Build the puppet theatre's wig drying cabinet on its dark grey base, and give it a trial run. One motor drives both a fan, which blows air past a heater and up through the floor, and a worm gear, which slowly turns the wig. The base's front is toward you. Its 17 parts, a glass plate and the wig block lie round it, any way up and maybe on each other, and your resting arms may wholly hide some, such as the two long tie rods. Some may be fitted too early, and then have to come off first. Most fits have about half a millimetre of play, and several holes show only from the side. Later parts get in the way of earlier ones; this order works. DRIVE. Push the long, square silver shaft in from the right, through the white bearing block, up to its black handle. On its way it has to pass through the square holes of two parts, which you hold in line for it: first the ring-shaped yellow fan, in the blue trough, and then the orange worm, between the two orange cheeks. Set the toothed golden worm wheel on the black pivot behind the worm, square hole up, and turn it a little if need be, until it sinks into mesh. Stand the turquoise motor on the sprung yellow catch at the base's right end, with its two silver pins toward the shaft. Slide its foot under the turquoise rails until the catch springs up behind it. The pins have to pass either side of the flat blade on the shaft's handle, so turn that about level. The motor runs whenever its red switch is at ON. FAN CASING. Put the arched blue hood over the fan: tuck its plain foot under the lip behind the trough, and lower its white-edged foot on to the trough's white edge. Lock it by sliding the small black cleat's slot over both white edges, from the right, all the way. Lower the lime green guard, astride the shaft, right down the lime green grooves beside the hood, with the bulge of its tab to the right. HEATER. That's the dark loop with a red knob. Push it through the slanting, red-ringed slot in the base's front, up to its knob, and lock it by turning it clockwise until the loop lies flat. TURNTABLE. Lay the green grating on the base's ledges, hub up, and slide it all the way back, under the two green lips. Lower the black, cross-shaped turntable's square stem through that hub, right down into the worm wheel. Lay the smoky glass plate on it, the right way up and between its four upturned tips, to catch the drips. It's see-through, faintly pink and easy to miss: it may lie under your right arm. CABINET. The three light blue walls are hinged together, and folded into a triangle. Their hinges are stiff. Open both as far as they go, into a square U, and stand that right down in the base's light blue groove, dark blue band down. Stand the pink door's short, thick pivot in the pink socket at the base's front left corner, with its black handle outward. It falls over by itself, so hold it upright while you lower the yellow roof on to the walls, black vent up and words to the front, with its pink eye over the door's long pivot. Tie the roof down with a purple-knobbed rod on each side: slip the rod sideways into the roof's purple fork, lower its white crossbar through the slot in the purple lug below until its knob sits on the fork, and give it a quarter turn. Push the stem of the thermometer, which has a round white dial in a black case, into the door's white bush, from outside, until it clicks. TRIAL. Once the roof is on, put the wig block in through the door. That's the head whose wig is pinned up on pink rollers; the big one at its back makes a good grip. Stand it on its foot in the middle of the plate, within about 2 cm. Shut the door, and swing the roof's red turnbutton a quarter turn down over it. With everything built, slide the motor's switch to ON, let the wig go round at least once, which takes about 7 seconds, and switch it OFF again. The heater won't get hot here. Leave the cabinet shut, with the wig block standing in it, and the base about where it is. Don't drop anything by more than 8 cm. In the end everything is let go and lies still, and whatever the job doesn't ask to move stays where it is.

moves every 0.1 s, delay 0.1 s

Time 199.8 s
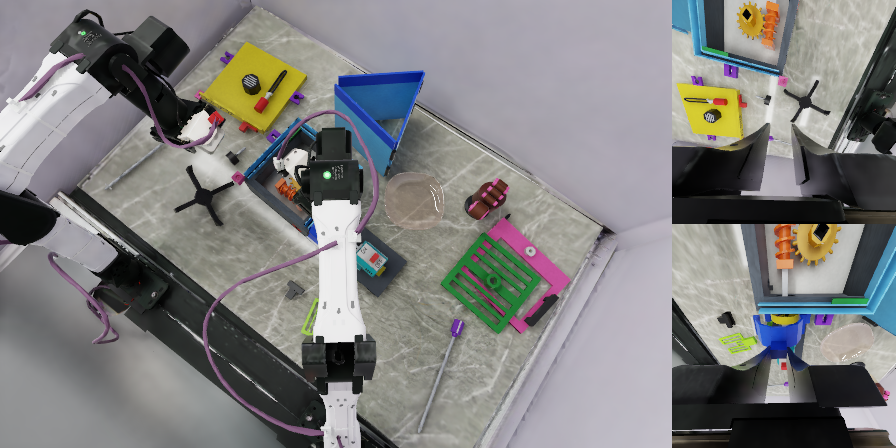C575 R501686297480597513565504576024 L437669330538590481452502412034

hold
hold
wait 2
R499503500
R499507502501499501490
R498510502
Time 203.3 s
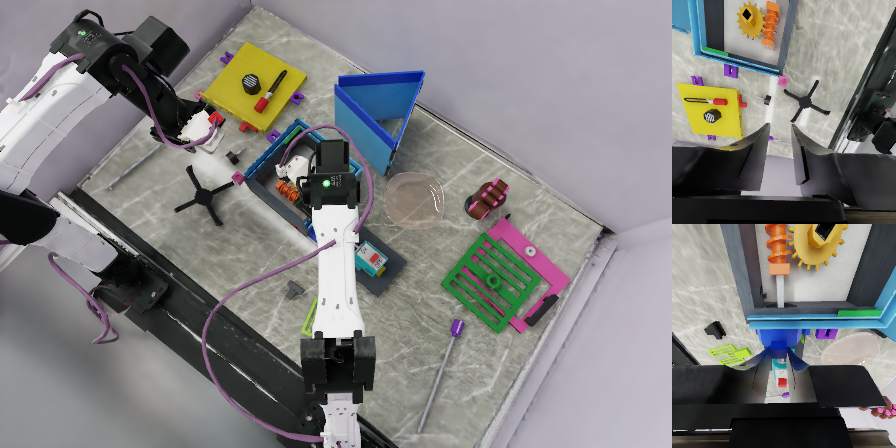C575 R500696298480597516565501576024 L437669330538590481452502412034

R509503511504501496490
R509503510504500496490
R509503510504501496490
R508503510504501496490
R509503510504501496490
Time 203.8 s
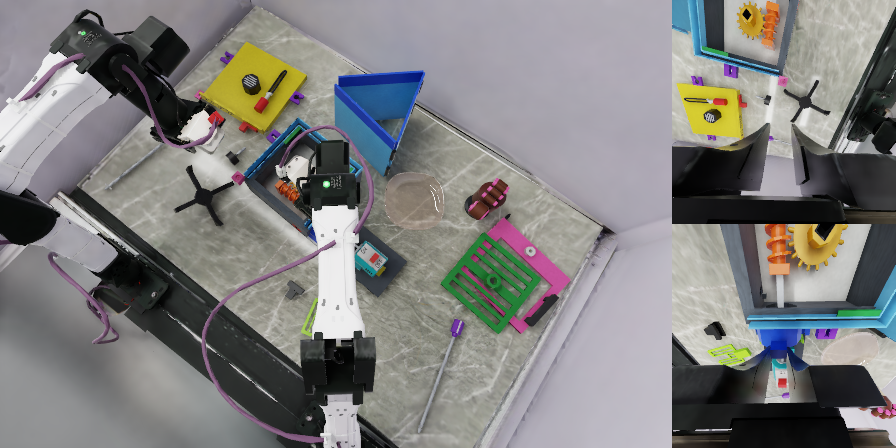C575 R500696298480597517565500576024 L437669330538590481452502412034

R509503510503500496490
R508503510503500496490
R509503511503501496490
R511501512504501496490
R512499513505501496490
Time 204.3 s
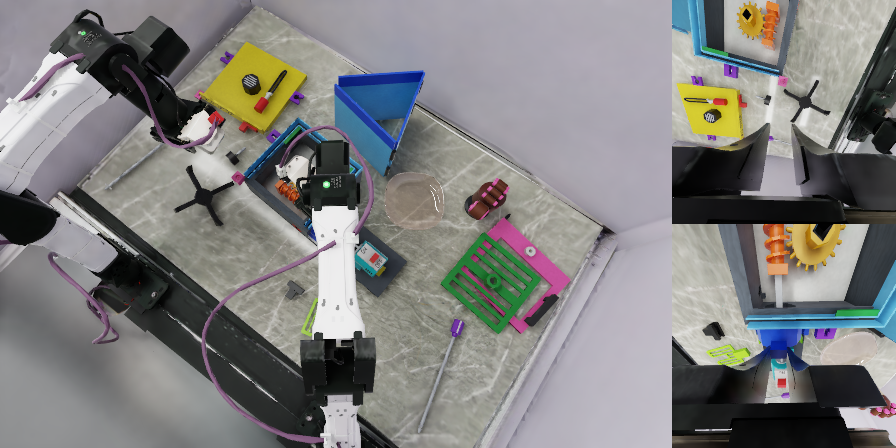C575 R500696299481597517566500576024 L437669330538590481452502412034

R512497514505501496490
R513496516506501495490
R514494518507501494490
R516493519508502494490
R518491521509502493490
R518490522509502493490
R518490522509502493490
R518490521509502493490
R518490521509502493490
R518490521509502493490
R518490521509502493490
R518490521509502493490
R518490521509502493490
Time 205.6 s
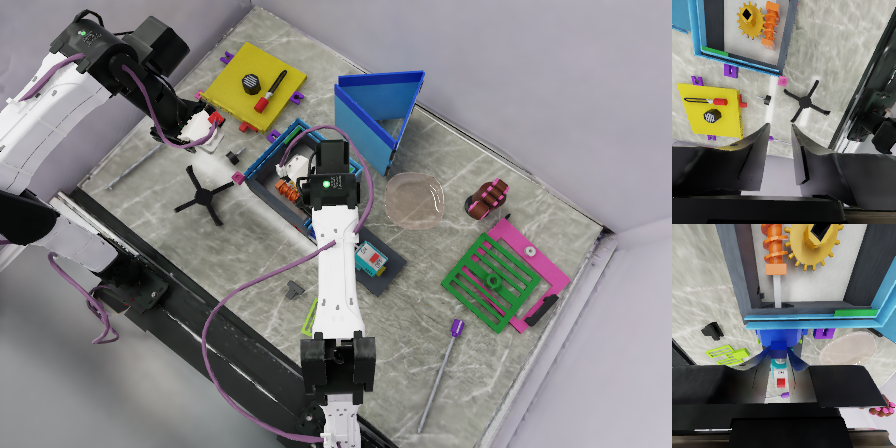C575 R501696299481597518566499576024 L437669330538590481452502412034

R517490521509502493490
R509495510505501497525
R501499502501500500525
R500500499499500501521
R497501491496500502500
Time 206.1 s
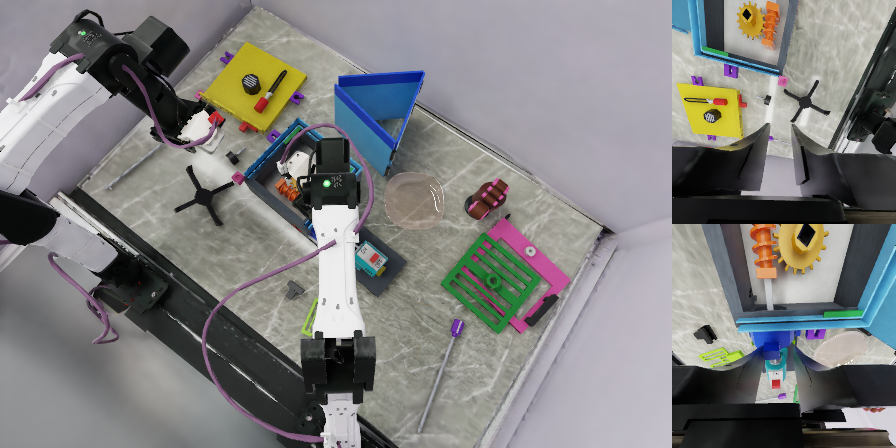C575 R502696302483596522566494575047 L437669330538590481452502412034

R497501490495500502500
R498501490495500502500
R498501490495500502500
R499489488495500502500
R500478486495500503500
R501468484495500503500
R501463482494500503500
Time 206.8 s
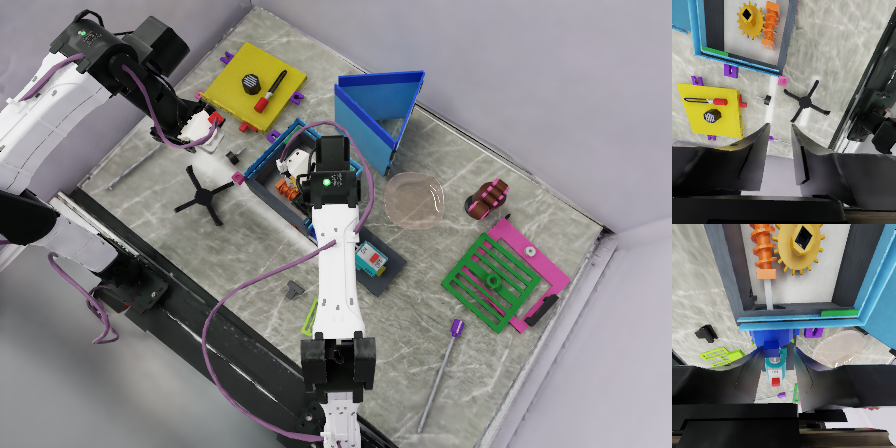C575 R502693302483596522566494575048 L437669330538590481452502412034

R501475481493500503500
R500489479491500503500
R499501478490500502500
R499504480491500502500
R499502484493500502500
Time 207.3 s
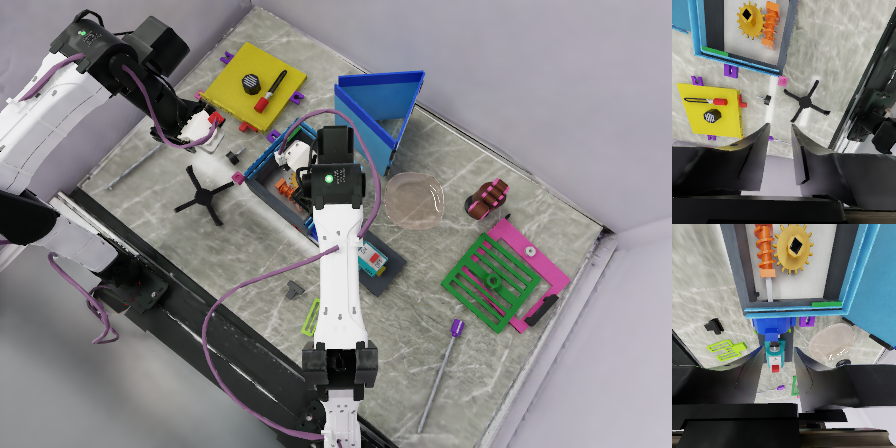C575 R502685302483596523566494575048 L437669330538590481452502412034

R499502485493500502500
R499502486494500502500
R499501490495500502500
R499500494
R500500497
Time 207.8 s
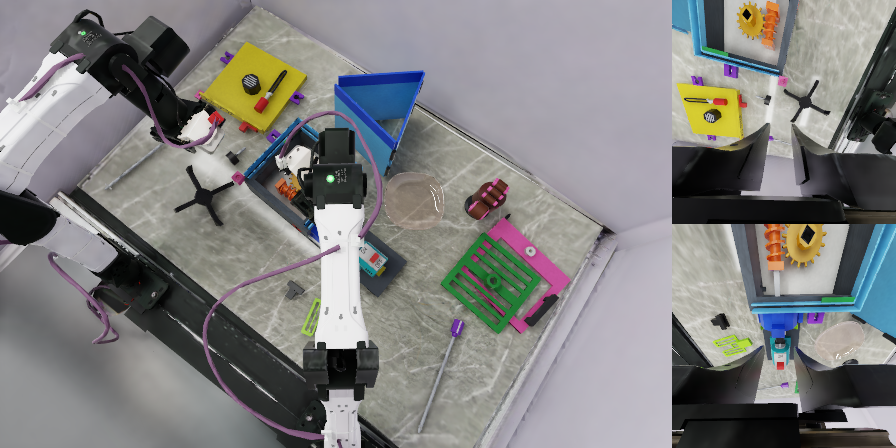C575 R502685298481597518566499575048 L437669330538590481452502412034

hold
R500499503
R500499503
R500499503
R500499502
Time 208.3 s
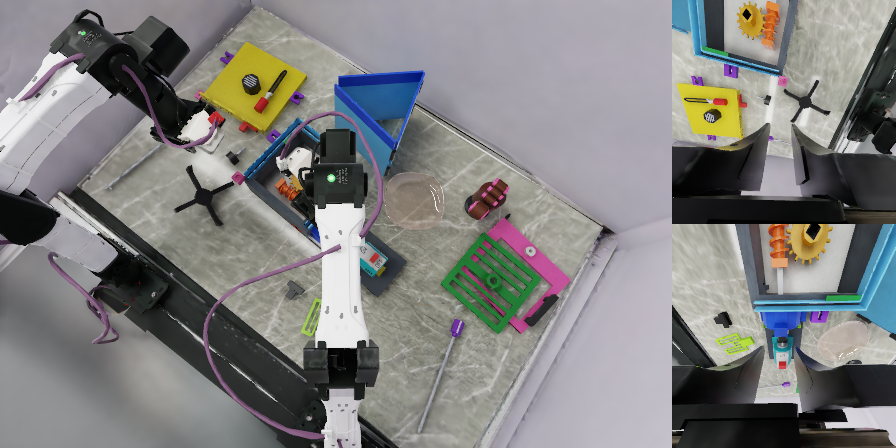C575 R502685297480597516566501575048 L437669330538590481452502412034

R500499502
R500499502
R500499502
R500499502
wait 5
R495502494502507500522
R490505487504514500522
R486507478505521501516
R484497477508526500500
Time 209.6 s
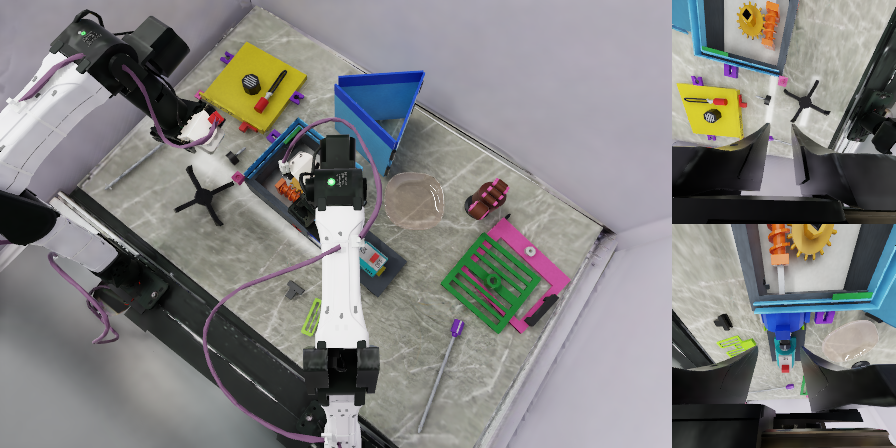C575 R502690294481597515570503571069 L437669330538590481452502412034

R480489484513528500500
R479490486513529500500
R481497484512531500500
R483501483510532500500
R484503482510532500500
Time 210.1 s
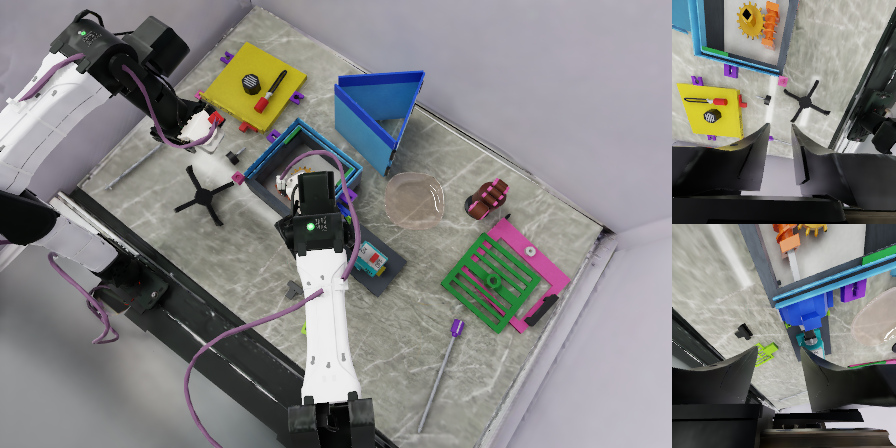C575 R495691284487596526587499549069 L437669330538590481452502412034

R484501482510532501500
R484501481511532501500
R485501481511532501500
R486503480511533500500
R486504480510533500500
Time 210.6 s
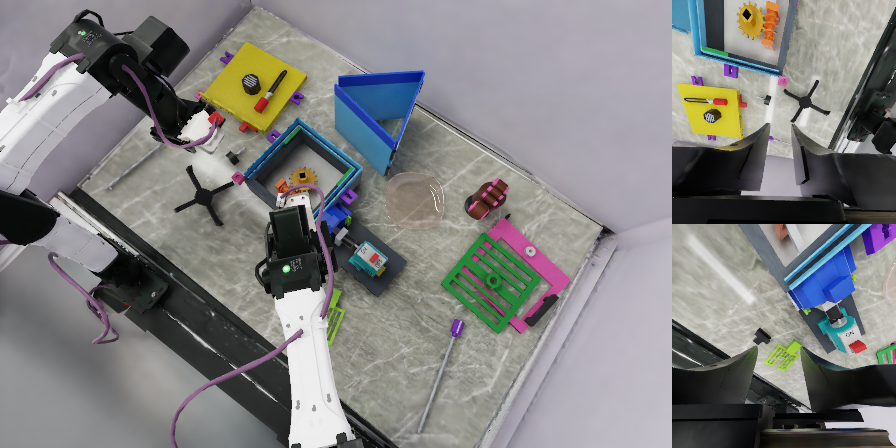C575 R488695275496594535598497519069 L437669330538590481452502412034

R487507480510534500500
R488509479510534500500
R490511479510533500500
R492511481510531500500
R496508486510526500500
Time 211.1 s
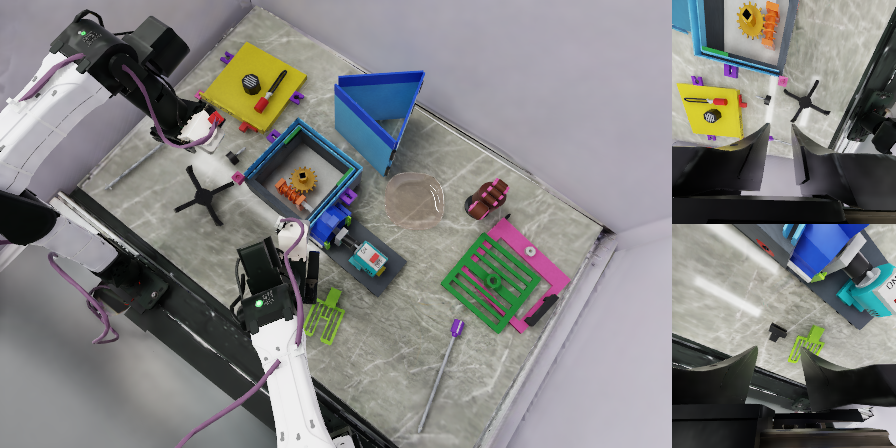C575 R480700266508592539599496487069 L437669330538590481452502412034

R498506490509523499500
R500504492509520499500
R501503492508518499500
R502504491507515498500
R504502493506512498500
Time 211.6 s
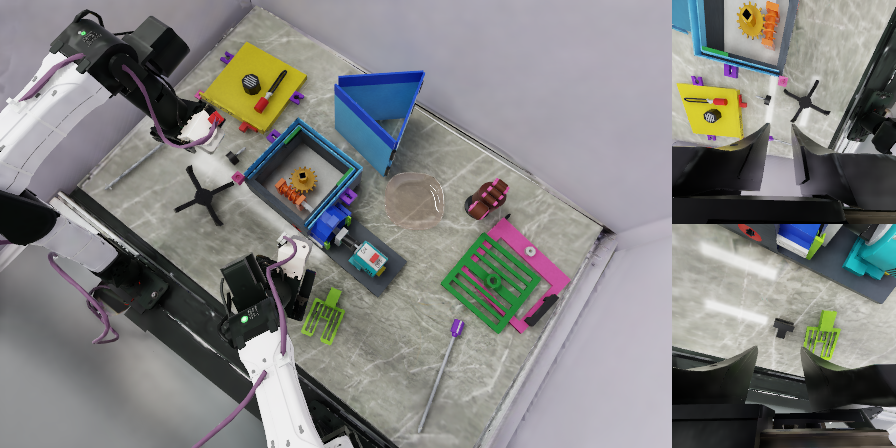C575 R477703262516590541594499466069 L437669330538590481452502412034

R504501493506511498500
R504502493506511498500
R504503491506511497500
R504502492505509497500
R505500495505507497500
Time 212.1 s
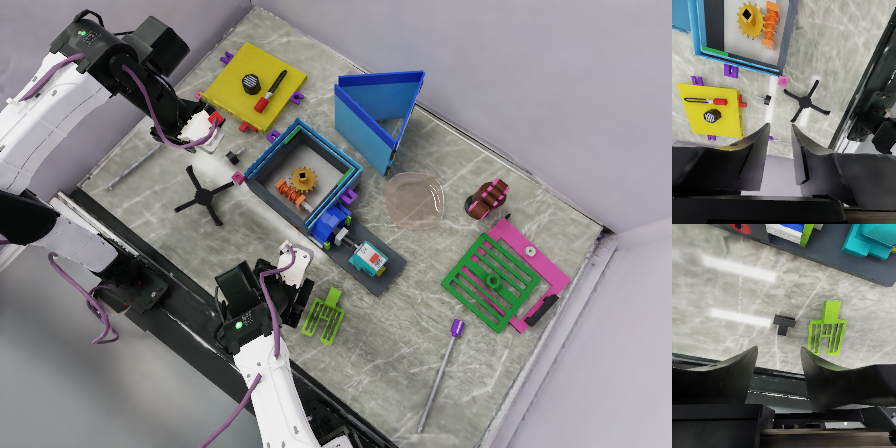C575 R475705260519589541591500458069 L437669330538590481452502412034

R507499496504506497500
R508499497504505496500
R508499496504504496500
R508499496503503496500
R507499496503502496500
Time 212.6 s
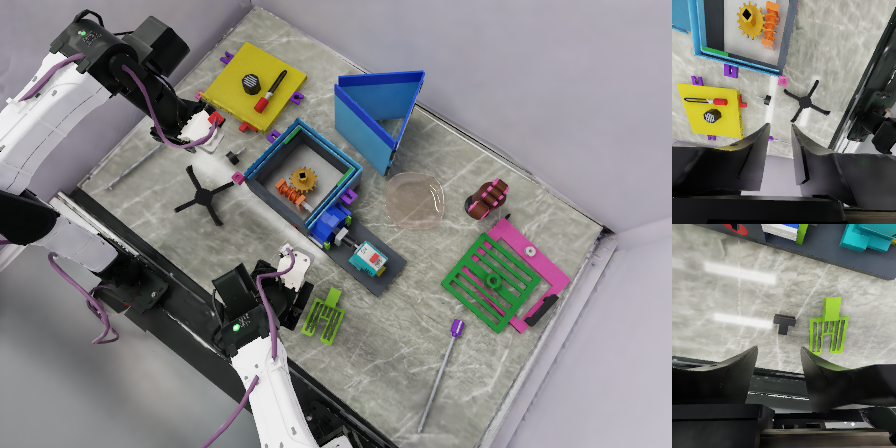C575 R475705260520589541589501454069 L437669330538590481452502412034

R505497499503502498500
R503498500
hold
hold
hold
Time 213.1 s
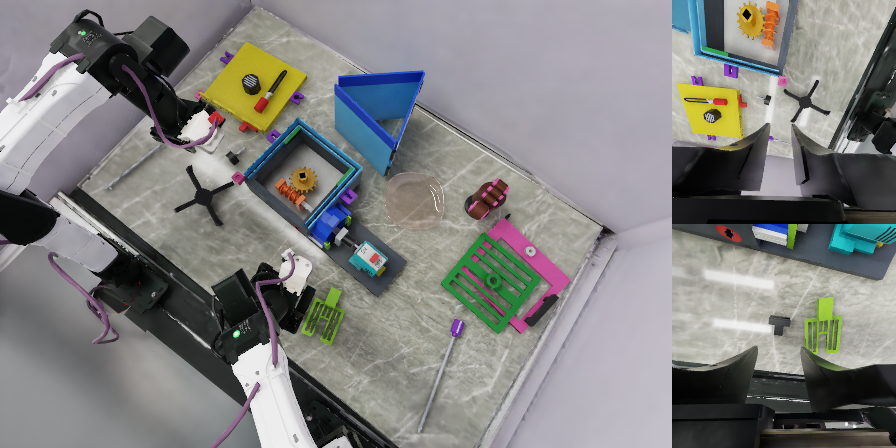C575 R477704259524587544588499452069 L437669330538590481452502412034

hold
R499509502500505500471
R499518503501510499471
R499524505501513499479
R500529504500514498500
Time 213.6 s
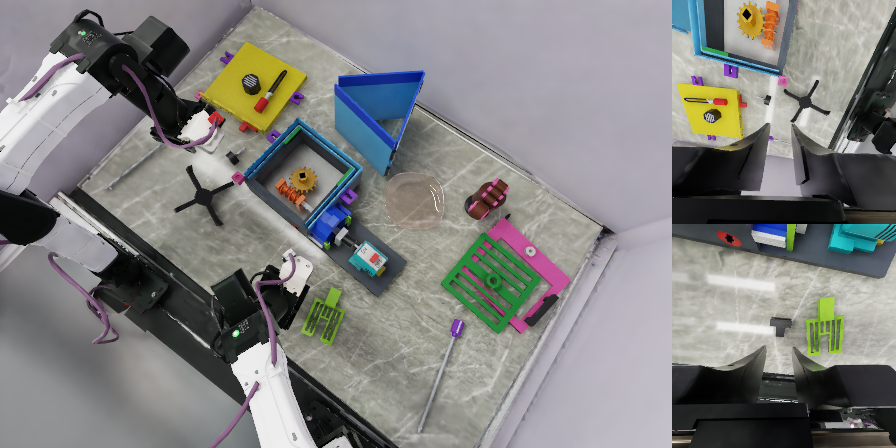C575 R477706260526586544586501448042 L437669330538590481452502412034

R502526505500512499500
R504521506501509499500
R504517506501506499500
R504513505500504499500
R505513504499503499500
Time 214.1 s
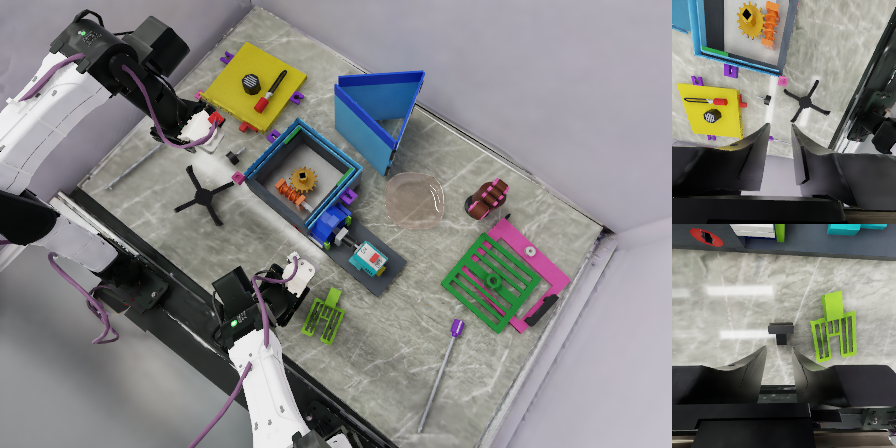C575 R477712261531585542579501439041 L437669330538590481452502412034

R506513504
R508515504498502498500
R508516504497501498500
R508515503497501498500
R508512502498501498500
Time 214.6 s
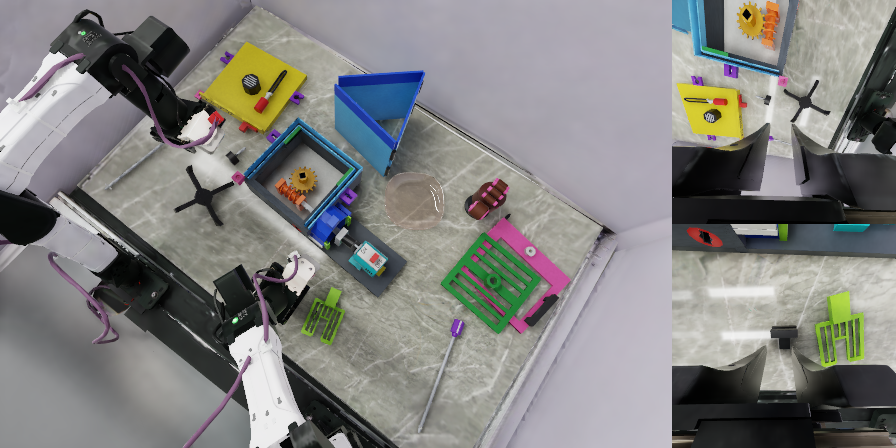C575 R476715263531585543579502438041 L437669330538590481452502412034

R507510501497500498500
R506509500497500498500
R506508500497500498500
R506508499497500498500
R506508499497500498500
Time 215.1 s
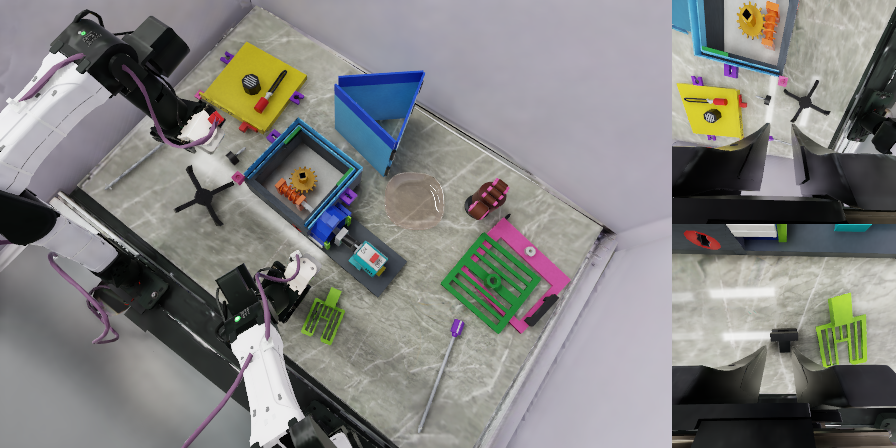C575 R477716264531585543578503438041 L437669330538590481452502412034

R506507499497500498500
R504504499498499498500
R501501499
hold
hold
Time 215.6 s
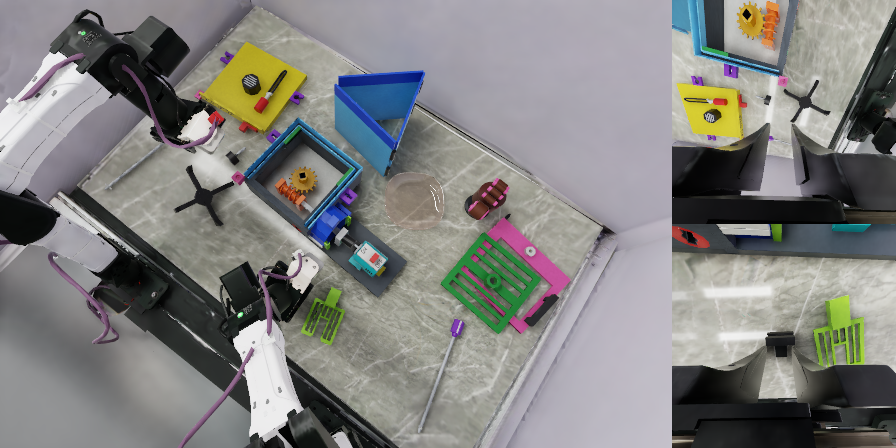C575 R478718263532585541578500438041 L437669330538590481452502412034

R500500499500500500465
R500500499500500500465
R500500500500500500477
R500500500500500500489
R500500500500500500489
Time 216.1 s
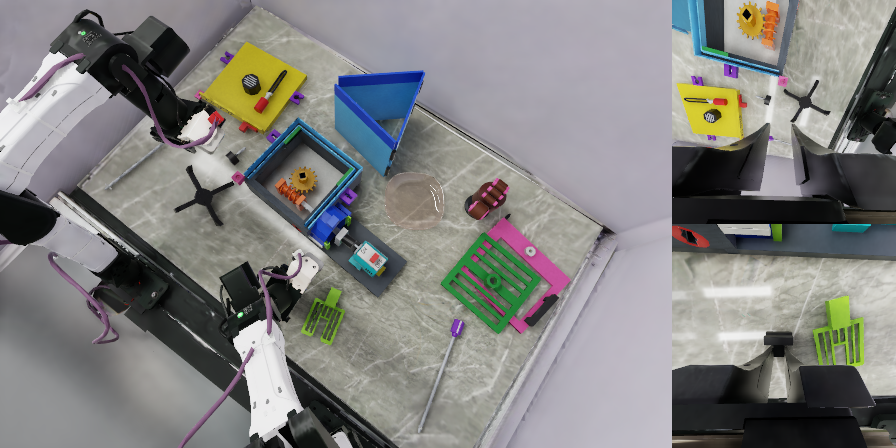C575 R478718263533585541579500438018 L437669330538590481452502412034

R500500500500500500489
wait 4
R503490502
R506480505
R517478514499501500490
R526477524499502501490
R527477531501502502490
R524480531501501503490
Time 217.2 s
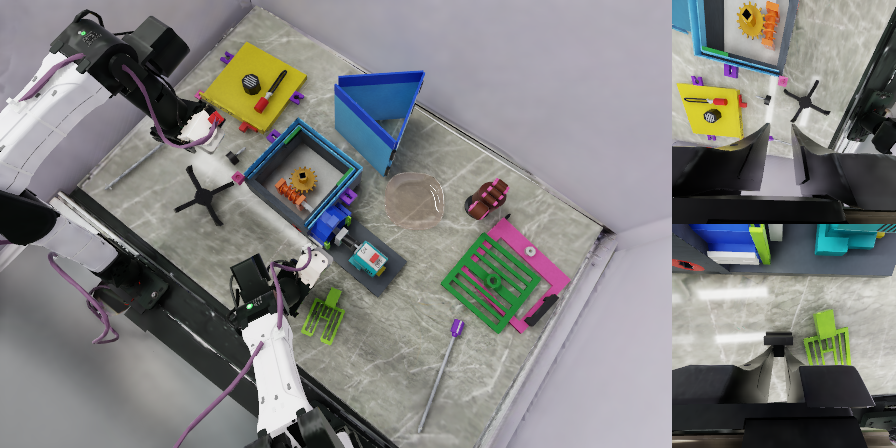C575 R485715267536585538576497435017 L437669330538590481452502412034

R518485527500499504490
R514489524499498504490
R510492521498497504490
R505494517499497504490
R503493516499497504490
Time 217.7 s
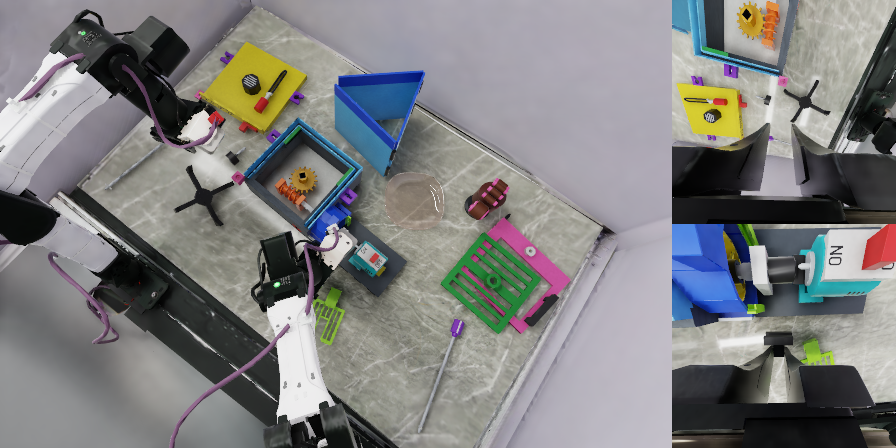C575 R495712274537585537574497433017 L437669330538590481452502412034

R500493514500498504490
R500493515500498504490
R500494513500499504490
R501494513500499503490
R501494512500499503490
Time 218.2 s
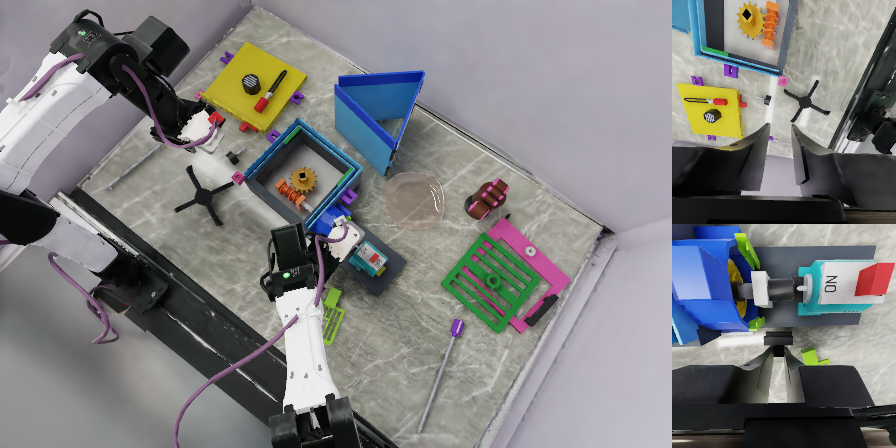C575 R499712278536586536575497433017 L437669330538590481452502412034

R500493512501499503490
R498493510501499504490
R496494509501498504490
R494494508501498504490
R493494508501498504490
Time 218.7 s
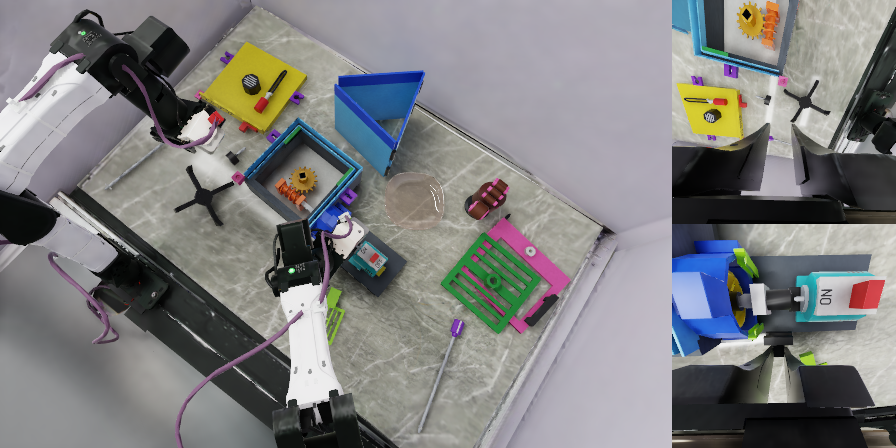C575 R501711279536586536574496433017 L437669330538590481452502412034

R493494508501499504490
R494494508501499504490
R495494507501499503490
R497497503
hold
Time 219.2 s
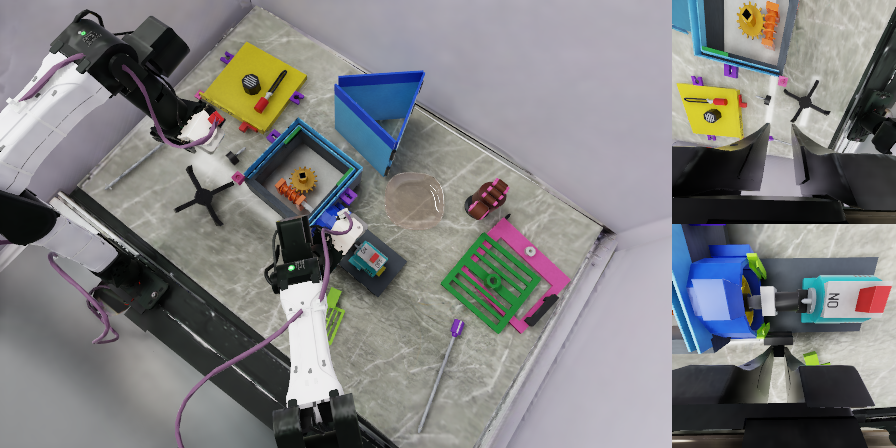C575 R499710281533587537575499434017 L437669330538590481452502412034

hold
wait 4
R500499500499500501490
R500498501497500503490
R499498502496500503490
R498499502496500503490
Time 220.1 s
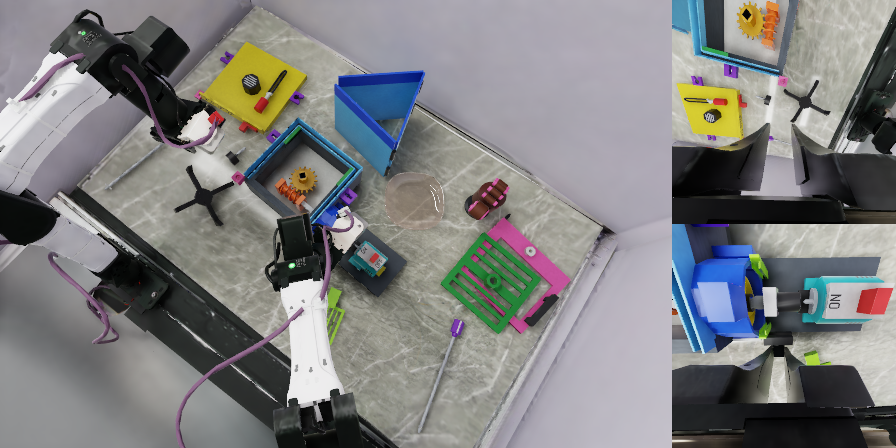C575 R499710281532588536576499434017 L437669330538590481452502412034

R496500503
R494500504
R493500505
R492499506
R494499506
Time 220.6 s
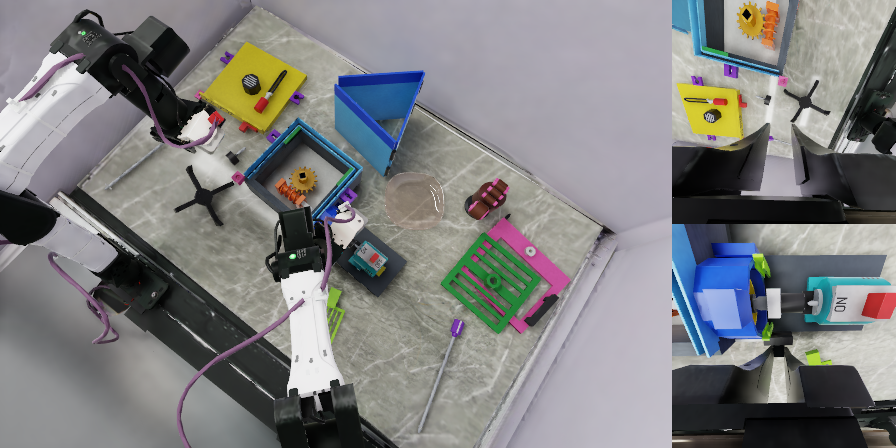C575 R498710282530590532576498435017 L437669330538590481452502412034

R495498506
R495498506503501501490
R495498506503501501490
R495498506503501501490
R495498506503501501490
R495498505503501501490
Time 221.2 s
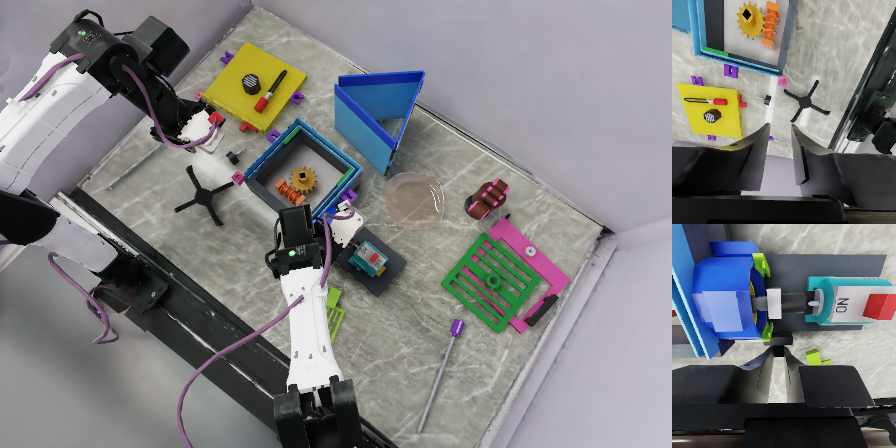C575 R498710282530590530576497435017 L437669330538590481452502412034

R496498505504501501490
R496498505503500501490
R496498505503500501490
R496498505503500501490
R496498505503500501490
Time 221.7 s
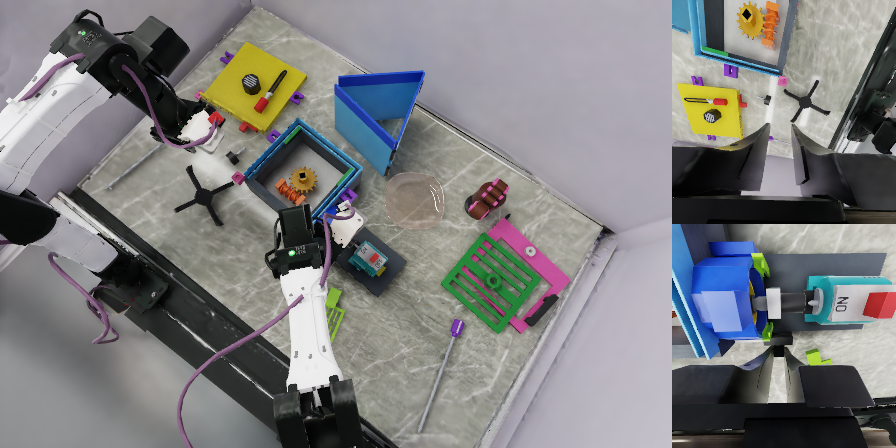C575 R498710282530590530575497434017 L437669330538590481452502412034

R497498505503500501490
R497498505
R497498505
R497498505
R497498505
R499498503
R501498500
R503497498502499501490
R505497496
R505497497
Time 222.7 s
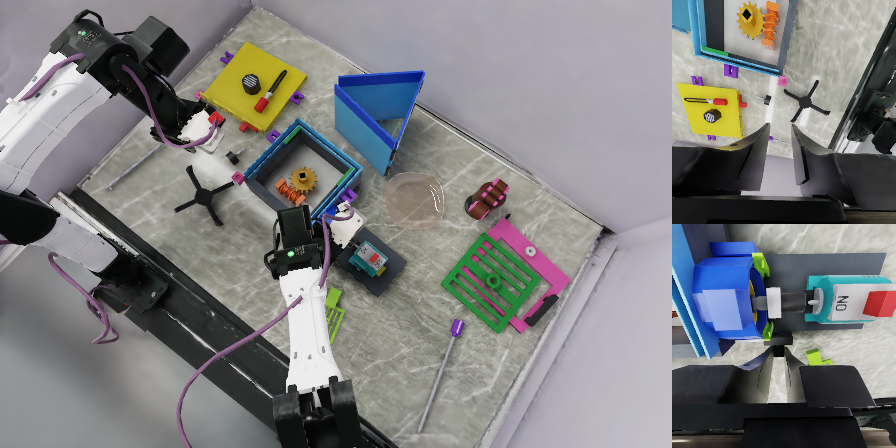C575 R498710282531590531575497434018 L437669330538590481452502412034

R505497497
R505497497
R505497497
R505497497
R504497497
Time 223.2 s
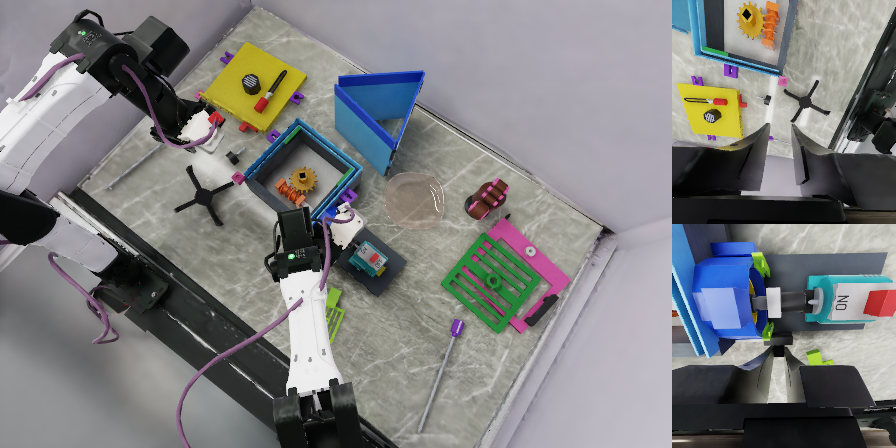C575 R498710282531590532575498434018 L437669330538590481452502412034

R504497497
R505497496
R506497494498500497490
R506498493498500497490
R506498493498500497490
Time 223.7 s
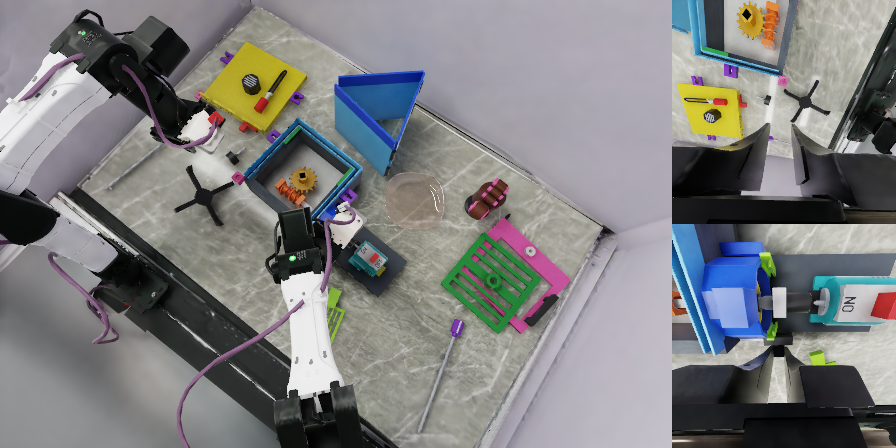C575 R497710283527590534576502435018 L437669330538590481452502412034

R505498494498501497490
R505498494498501497490
R505498494498501497490
R504499496498501497490
R502499498498501497490
R500500500498501497490
R499501502498501498490
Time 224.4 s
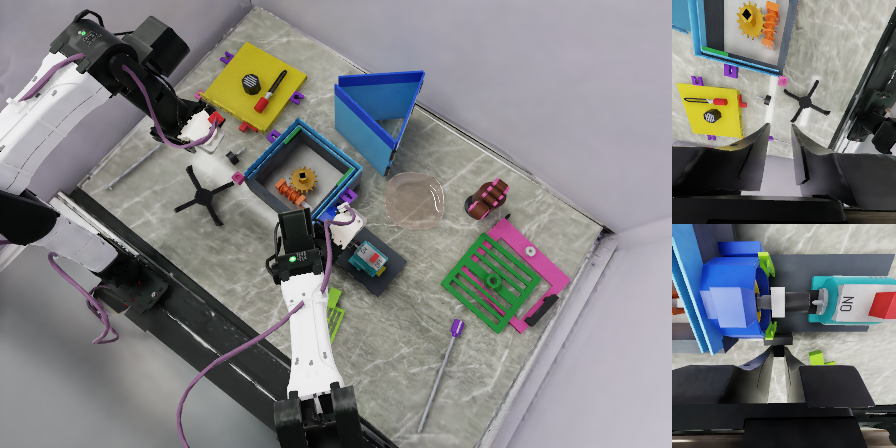C575 R497710282528590534576501435018 L437669330538590481452502412034

R496500506
R493500510501501500490
R490499513
R487500515
R484500518
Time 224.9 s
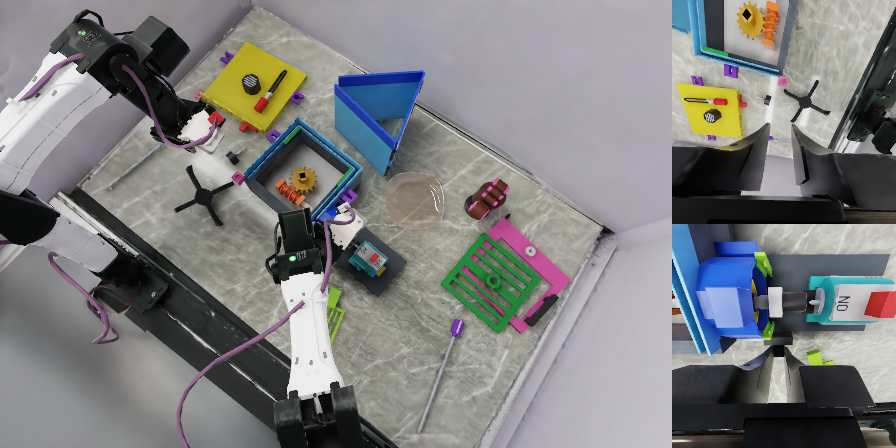C575 R498710282529590533576499435018 L437669330538590481452502412034

R481500520
R479500522503501502490
R476500524504501503490
R476500525505500504490
R474500527506500505490
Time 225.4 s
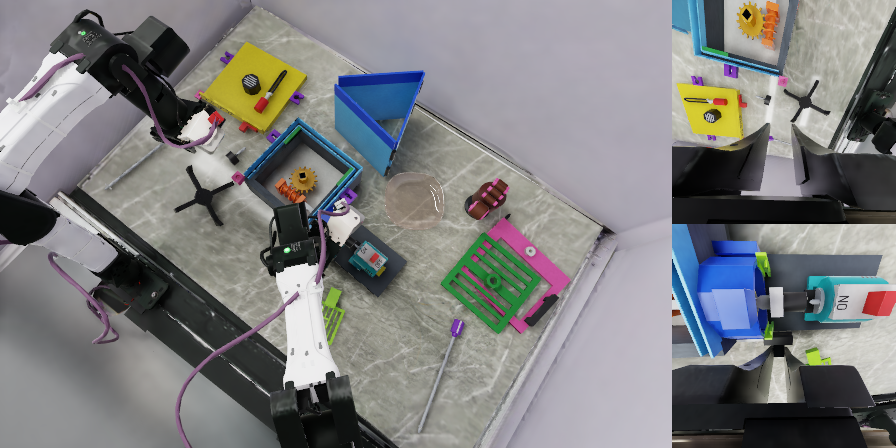C575 R497709282533590529575493434018 L437669330538590481452502412034

R473500527508500506490
R472499528508500506490
R471499530509499507490
R472499529509499507490
R472499529509499507490
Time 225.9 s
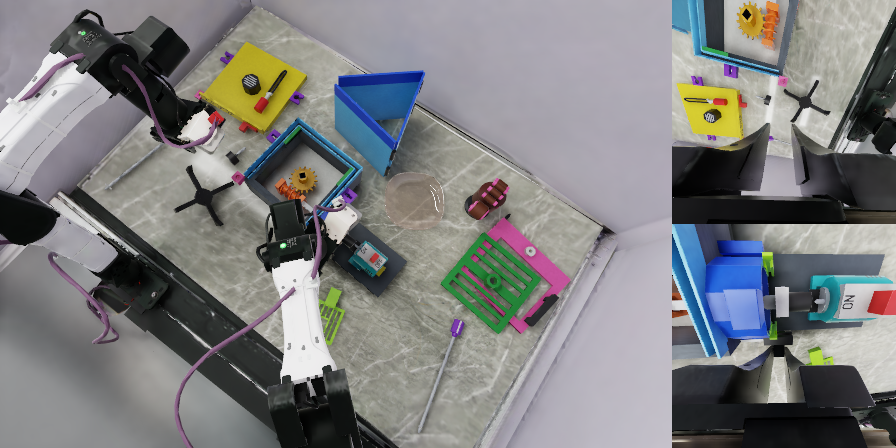C575 R496709283534590528575492434018 L437669330538590481452502412034

R472499529509499507490
R473499529509499507490
R473499529509499507490
R472499529510499507490
R473499528510499507490
